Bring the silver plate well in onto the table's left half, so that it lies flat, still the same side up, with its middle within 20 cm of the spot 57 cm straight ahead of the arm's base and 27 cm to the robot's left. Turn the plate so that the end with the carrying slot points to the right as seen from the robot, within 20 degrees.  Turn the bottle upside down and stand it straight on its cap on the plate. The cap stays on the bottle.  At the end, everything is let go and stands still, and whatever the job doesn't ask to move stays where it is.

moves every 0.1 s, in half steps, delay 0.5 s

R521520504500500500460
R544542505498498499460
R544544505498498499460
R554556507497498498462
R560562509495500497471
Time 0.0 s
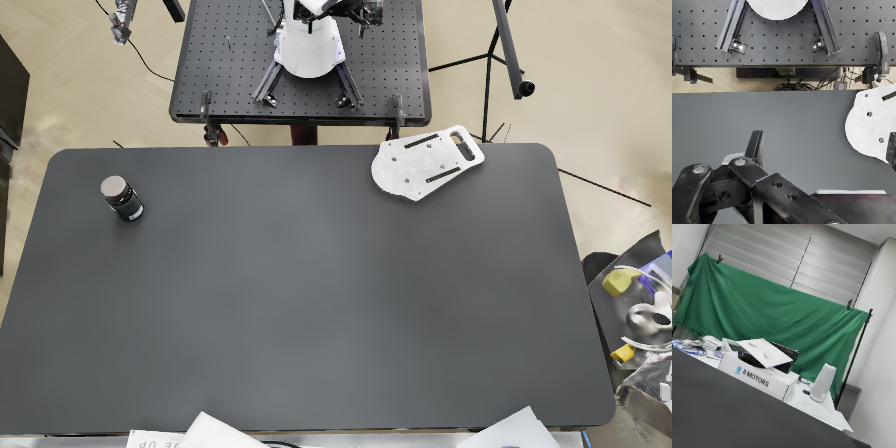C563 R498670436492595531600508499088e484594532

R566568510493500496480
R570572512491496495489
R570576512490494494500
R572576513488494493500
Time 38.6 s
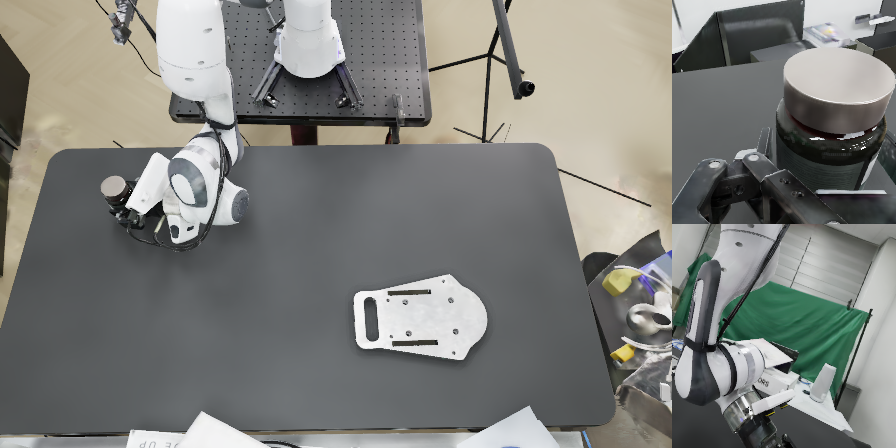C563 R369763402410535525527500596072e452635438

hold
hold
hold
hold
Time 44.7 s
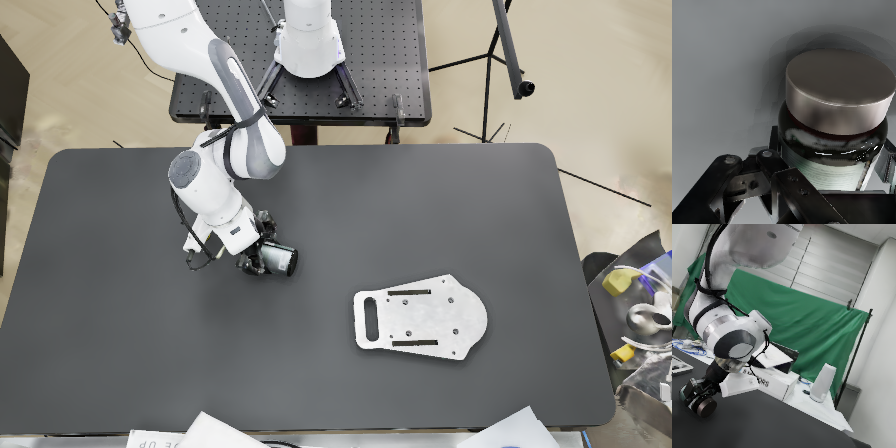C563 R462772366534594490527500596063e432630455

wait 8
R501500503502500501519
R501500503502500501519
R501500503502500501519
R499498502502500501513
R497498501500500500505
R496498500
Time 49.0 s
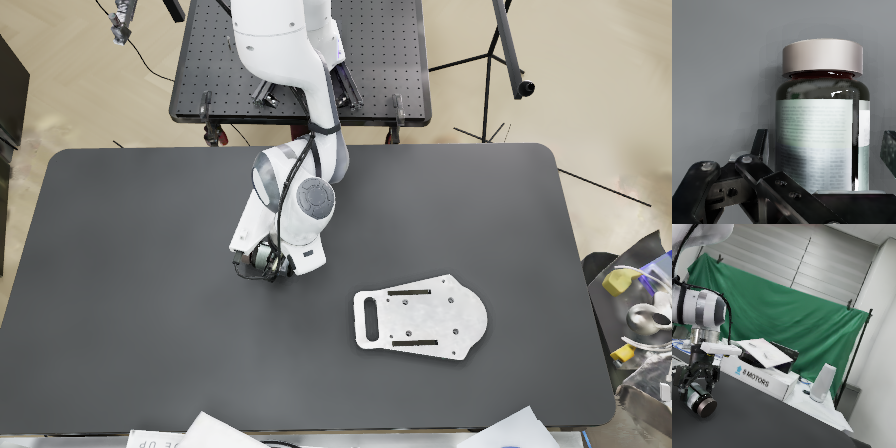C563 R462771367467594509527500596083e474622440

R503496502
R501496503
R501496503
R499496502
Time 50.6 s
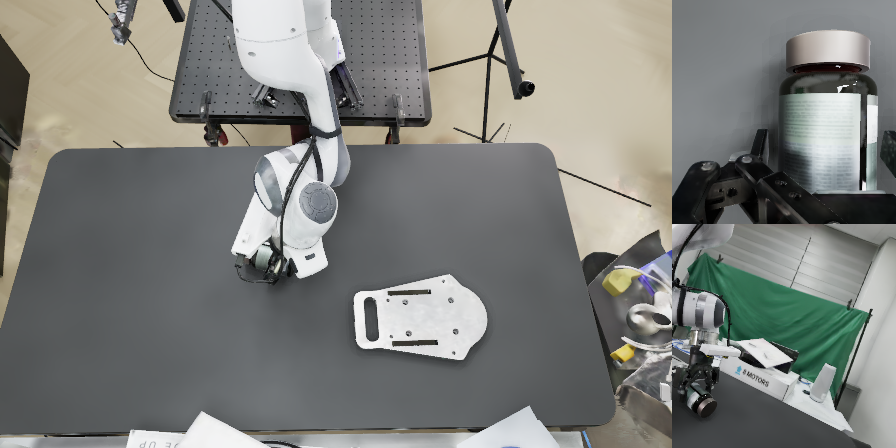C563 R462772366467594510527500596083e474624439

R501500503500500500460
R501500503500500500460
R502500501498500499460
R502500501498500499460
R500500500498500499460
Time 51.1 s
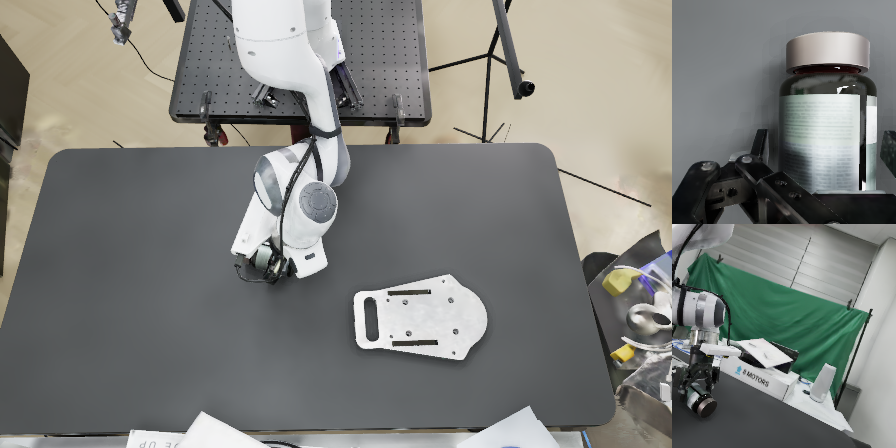C563 R462772366467594510527500596081e474623439

R501500498498500499460
hold
R502500497
R502500497
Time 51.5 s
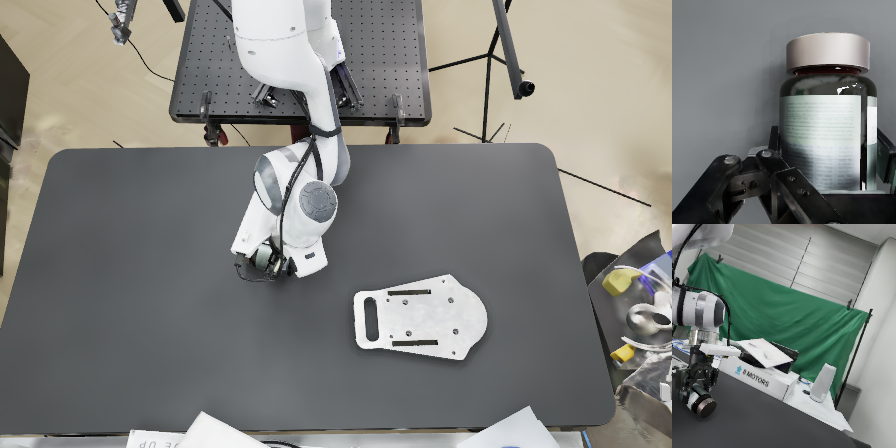C563 R462772367467594510527499596064e474623439

R502500497
R506472494
R511442493
R533410485497498489490
R554386481495496481490
R570388482496494467490
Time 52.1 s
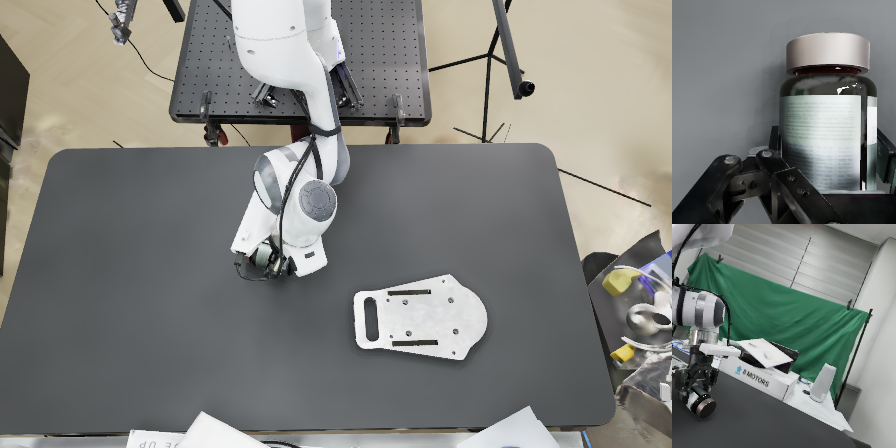C563 R462772367467594510527499596063e474623440

R577402481494490459490
R578426484494488452490
R580448481493486449490
R581464474490486447490
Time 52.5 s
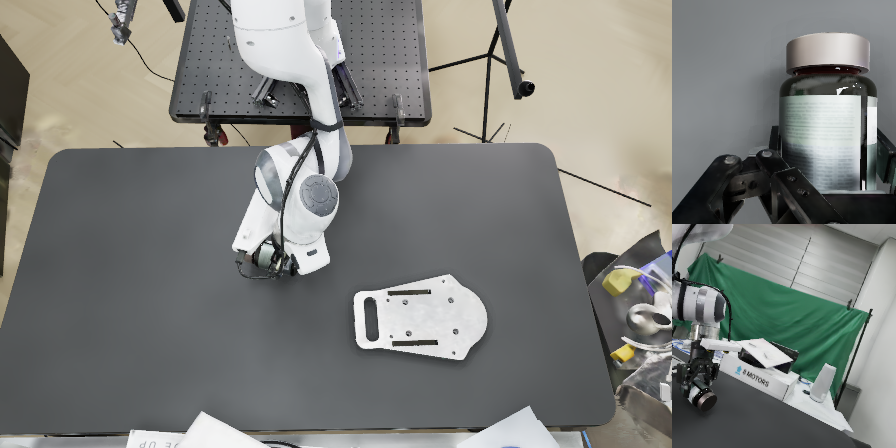C563 R465766364470595507527502596063e473620442

R584472469488486446490
R589478465489486444490
R592482460489486444490
R596488453489488442490
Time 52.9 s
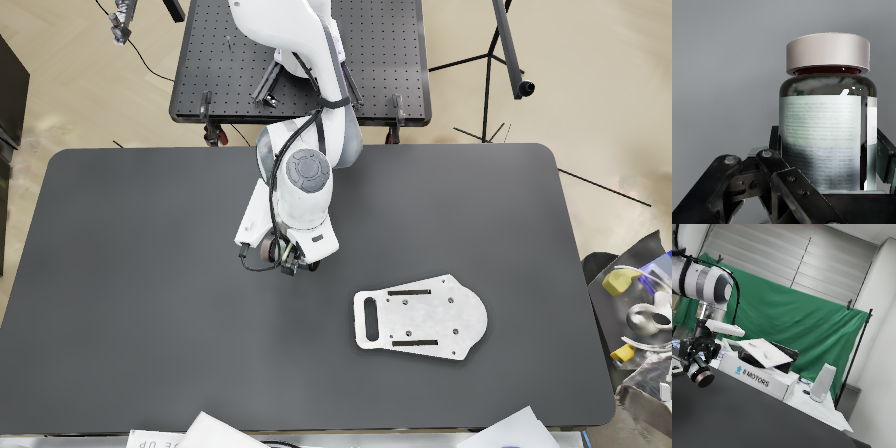C563 R478752360490599502525501597063e470613449

R598494447488488439490
R598496443489488437490
R600496436489490437490
R601496430488490434490
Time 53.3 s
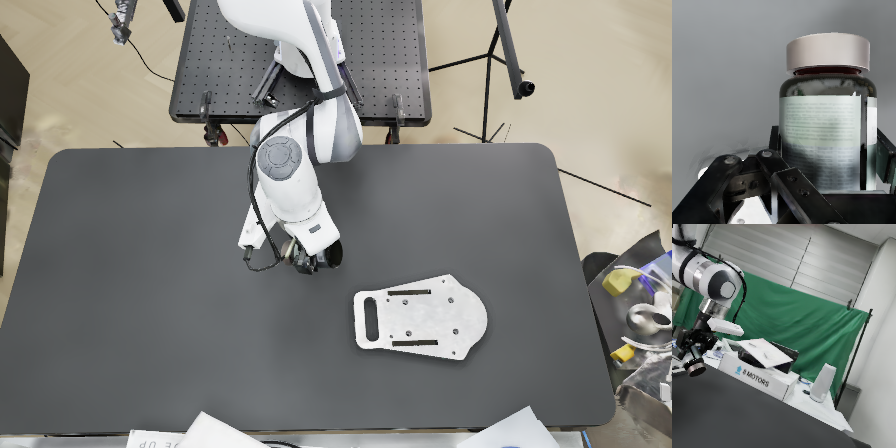C563 R490746358515599497520499598063e463612452

R602496429488490434490
R604498430489490433490e428630449
R603498431492490432490
R603498434493490430490
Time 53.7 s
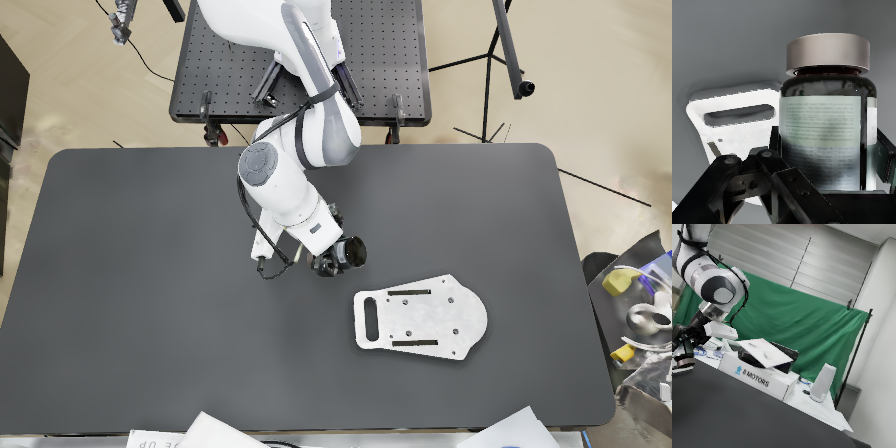C563 R503744355539592495515499599063e454617451

R601498435496490430490
R601500435495492431490
R599504434496494434490
R582508442497496444490
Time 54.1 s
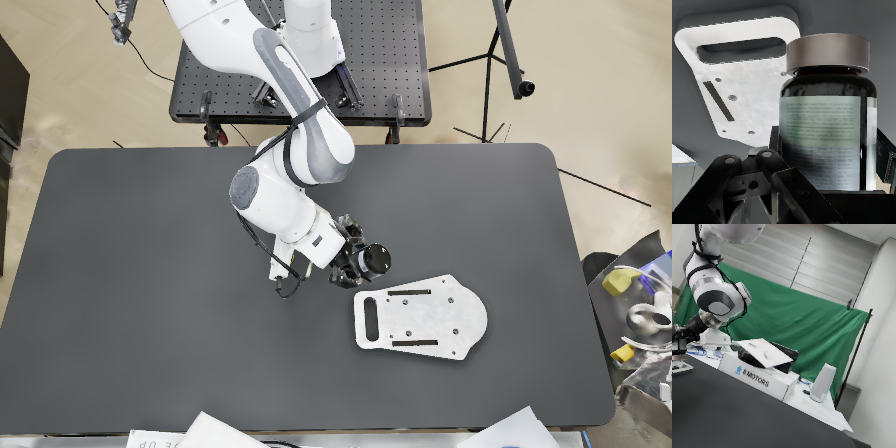C563 R517744350562578494510500600063e444629447

R584520443498496454490
R582528447499496464490
R581530451498496468490
R574528456499498474490
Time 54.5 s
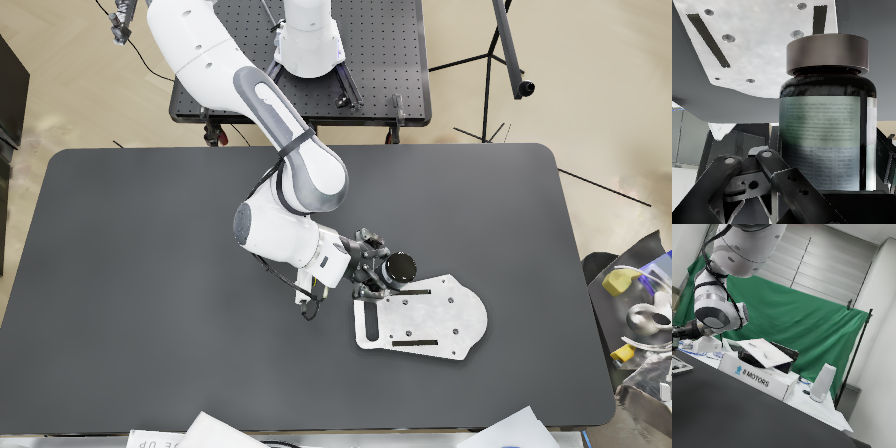C563 R531743344581559497504499600063e439645441

R557534464499498478490
R538538472499498483490
R525540478498498487490
R518538483500500488490e536536482
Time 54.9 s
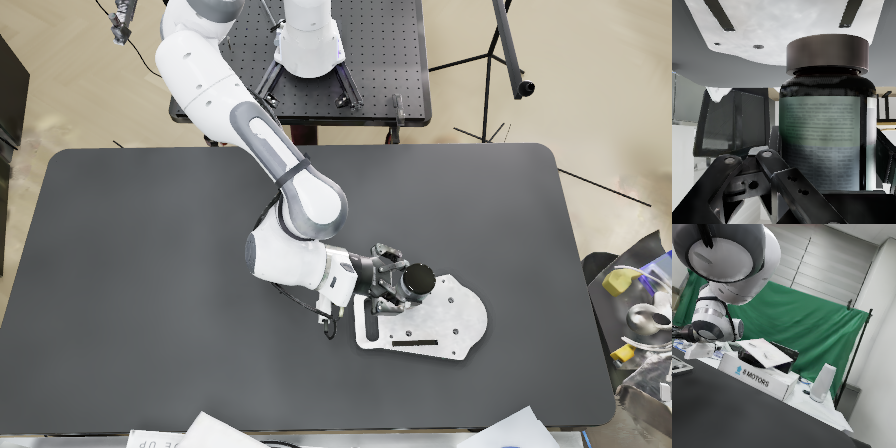C563 R542745339590543498503499600063e440661436

R514538488499498490490e535528484
R512538491501498491490
R514540492500498493490
R513540494500498493490
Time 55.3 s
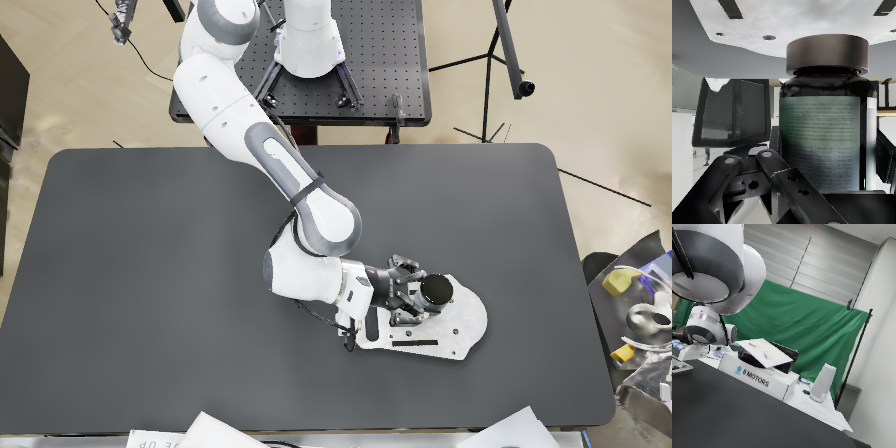C563 R550748335592538498502500600063e445668432

R512538496499498495490
R509536496500498496490e531518488
R507532497500498496490e528514489
R505528499500496496490
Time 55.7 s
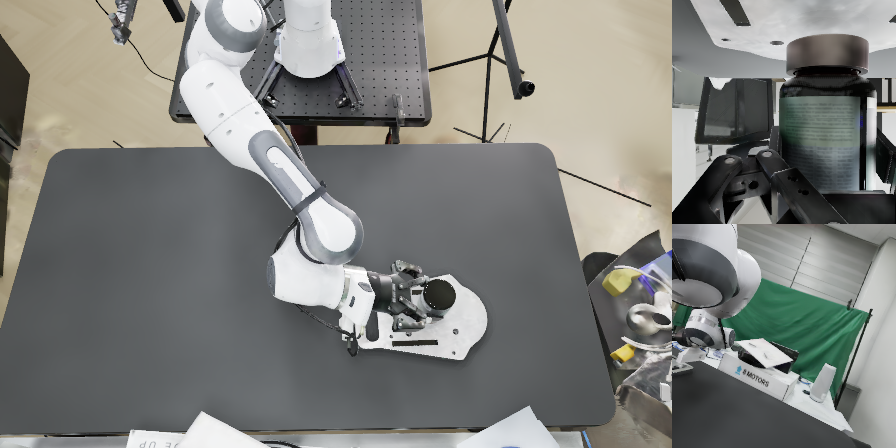C563 R552750333593536498503500600063e447670431

R504526500500496496490
R502522501500496496490
R502522501
R502520501
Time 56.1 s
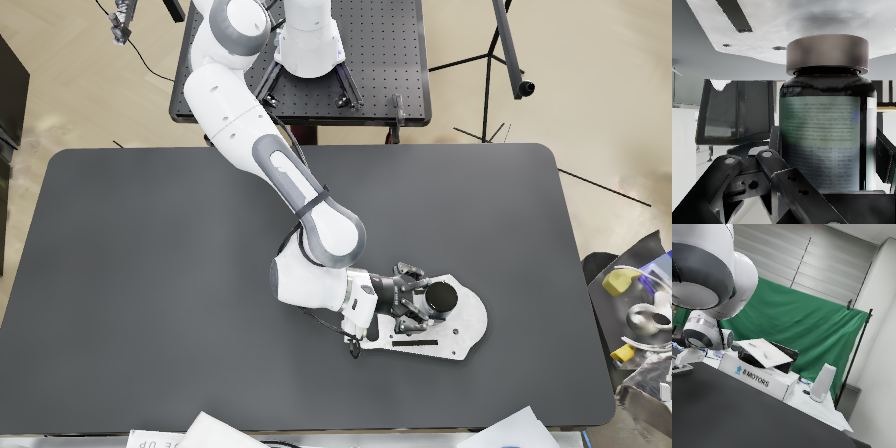C563 R553751333593536497503500600063e449672430

R503514499
R503508499
R503502499
hold
